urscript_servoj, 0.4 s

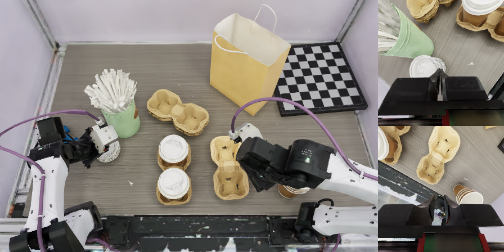R joints 66 58 59 -69 19 28, 109 -152 173, 43 19 -88, 55 -83 10, 24. L joints 19 54 33 -42 45 73, 225 278 106, 52 -57 -63, -83 -50 -24, 2. Camera -176 23 951, 49 0 -87, 0 -100 -1
servoj([1.1536, 1.0156, 1.0219, -1.2066, 0.3336, 0.4867]) # right
rq_move(185) # right
servoj([0.3230, 0.9387, 0.5789, -0.7412, 0.7895, 1.2726]) # left
rq_move(248) # left

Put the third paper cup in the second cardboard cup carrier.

servoj([1.0091, 0.8048, 0.9791, -1.2679, 0.3846, 0.4540]) # right
rq_move(186) # right
rq_move(251) # left
